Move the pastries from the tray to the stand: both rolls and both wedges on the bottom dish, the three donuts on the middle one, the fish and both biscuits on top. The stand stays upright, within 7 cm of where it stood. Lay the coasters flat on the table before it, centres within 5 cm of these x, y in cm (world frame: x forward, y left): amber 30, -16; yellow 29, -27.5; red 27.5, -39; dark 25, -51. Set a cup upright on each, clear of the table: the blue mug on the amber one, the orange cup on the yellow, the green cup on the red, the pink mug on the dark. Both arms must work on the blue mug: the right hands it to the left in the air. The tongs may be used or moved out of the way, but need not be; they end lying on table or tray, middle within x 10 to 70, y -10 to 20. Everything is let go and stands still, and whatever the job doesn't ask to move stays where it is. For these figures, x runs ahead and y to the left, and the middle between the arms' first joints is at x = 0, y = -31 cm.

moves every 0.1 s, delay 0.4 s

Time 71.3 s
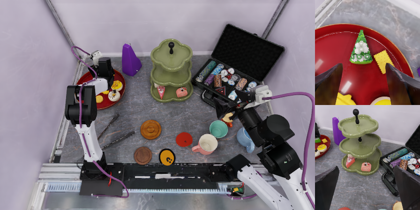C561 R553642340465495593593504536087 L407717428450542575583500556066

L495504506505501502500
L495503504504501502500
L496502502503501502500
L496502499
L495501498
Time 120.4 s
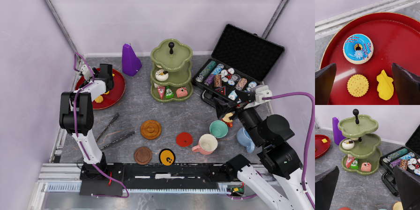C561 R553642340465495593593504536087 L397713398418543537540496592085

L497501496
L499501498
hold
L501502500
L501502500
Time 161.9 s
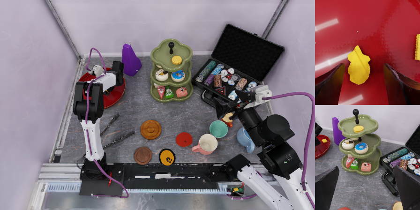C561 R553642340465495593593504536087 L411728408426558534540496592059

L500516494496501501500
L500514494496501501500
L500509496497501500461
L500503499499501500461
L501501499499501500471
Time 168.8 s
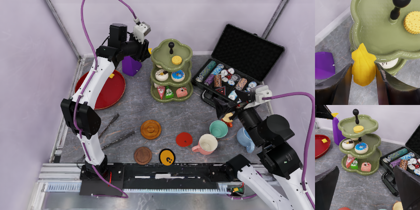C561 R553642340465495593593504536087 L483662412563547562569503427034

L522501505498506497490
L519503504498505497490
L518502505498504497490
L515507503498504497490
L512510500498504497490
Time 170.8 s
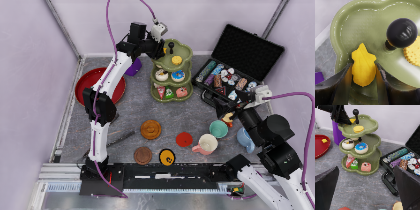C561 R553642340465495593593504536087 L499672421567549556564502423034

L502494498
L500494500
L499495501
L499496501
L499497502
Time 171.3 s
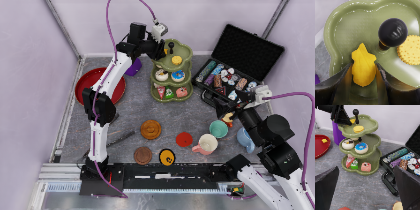C561 R553642340465495593593504536087 L500671420570548553561499421034

L499498502
L499499502
L499499502
hold
hold
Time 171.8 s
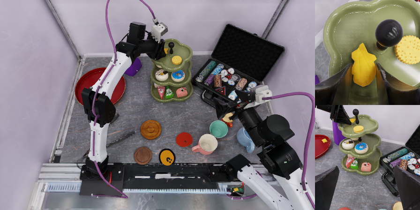C561 R553642340465495593593504536087 L501670419571547553560499420034

hold
L499500501500499501515
L499500501500499501515
L499500501500499500514
hold
hold
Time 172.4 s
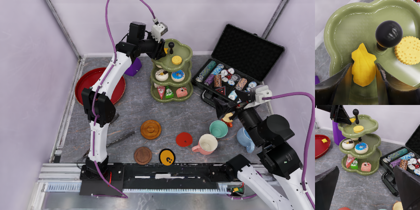C561 R553642340465495593593504536087 L501670419571546553560500420035

hold
hold
L489495492
L477490483
L467486475
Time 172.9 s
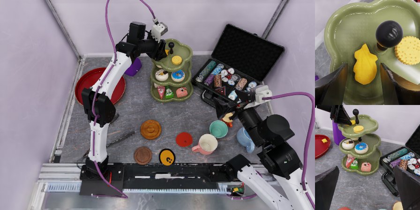C561 R553642340465495593593504536087 L500670419571546554560500420048

L474485481
L470488485
L468498485500502500500
L470511484497502502500
L465516489496501502500
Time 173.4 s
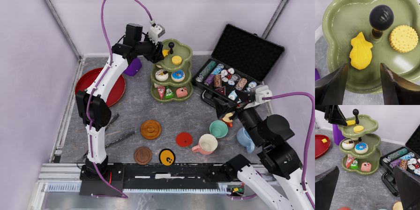C561 R553642340465495593593504536087 L494665413569547555562500421048

L463519494497500501500
L465524496496500501500
L464530503496498501505
L466531508497498501505
L466533511497498501500
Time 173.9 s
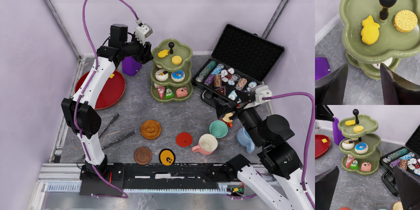C561 R553642340465495593593504536087 L483663409568546557564502423048

L475526508
L474525509498499500500
L474528509498499500500
L469535510497498500500
L473531509497499500500
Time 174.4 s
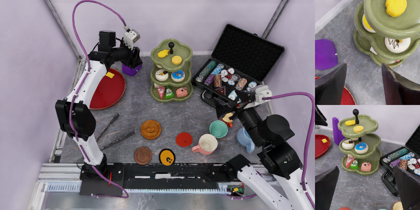C561 R553642340465495593593504536087 L469671411563550560569500427053

L473531510497499500506
L474534511497499500506
L469543512495498500500
L474542510494499500500
L473545511494498500500
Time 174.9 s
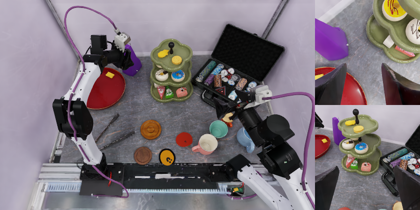C561 R553642340465495593593504536087 L457677414558550564573502432054

L473547511494499500500
L468550512493498500500
L473545510493499500500
L472547509493498500506
L473545509494499499506
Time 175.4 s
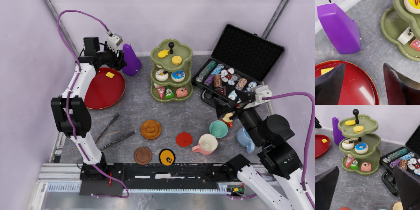C561 R553642340465495593593504536087 L446683418554550568577503437059

L468547511494498499500
L473545508494498499500
L472547508493498499500
L473545508494498499500
L469546510494498499500
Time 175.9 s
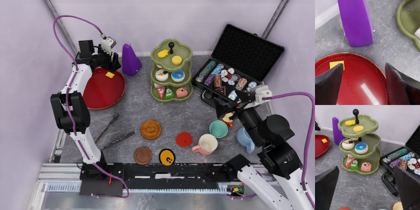C561 R553642340465495593593504536087 L435691423548552570581504441064

L473542508494498499500
L475538508495498499505
L480528508497499499505
L482524509
L482525508498500499500
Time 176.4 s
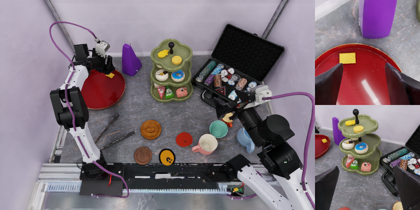C561 R553642340465495593593504536087 L423702426543556571585502447064

L484526506
L487525505497500499500
L490524504497501499500
L491522504497501499500
L490522504497500498500
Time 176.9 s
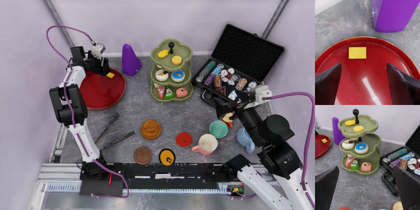C561 R553642340465495593593504536087 L417706428540557572586502449069

L488523504497500498500
L490523503497500498500
L493521502497501498500
L496520501497501498500
L497518501497501498500
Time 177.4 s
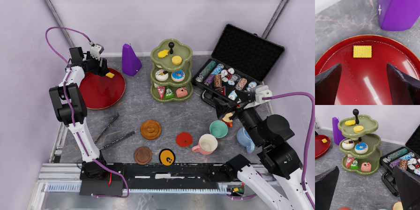C561 R553642340465495593593504536087 L414708430539557572587503451069

L497519501497501498500
L498519500496502498500
L498518500496502498500
L499512499497501498500
L501504497
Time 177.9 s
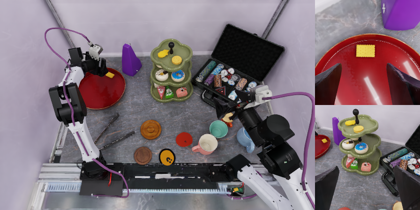C561 R553642340465495593593504536087 L413709430538557573587503451069

L503499497
L503498497
L502499497
L501498498
L501498499
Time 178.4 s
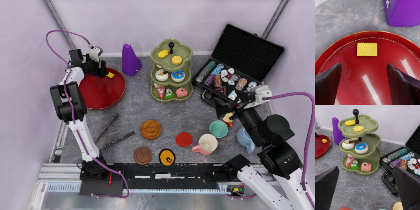C561 R553642340465495593593504536087 L412714431540558571587501451069

L501497499
L500497500
L500497500
L500497500
L500497500
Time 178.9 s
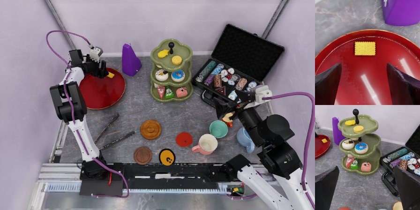C561 R553642340465495593593504536087 L412715430540559570587500450069

L500497500
L501497500
L505506510
L509515521501499501500
L510526526
L511541528
L511551520
L507551515498497500500
L502538512500497501500
L500530510502497501500
L501527507501497502500
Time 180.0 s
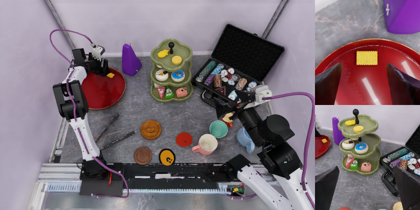C561 R553642340465495593593504536087 L415720436541558570586499449069

L502529503
L503530500498498501500
L503529498497498501500
L502527498497498501500
L502526498497498501500
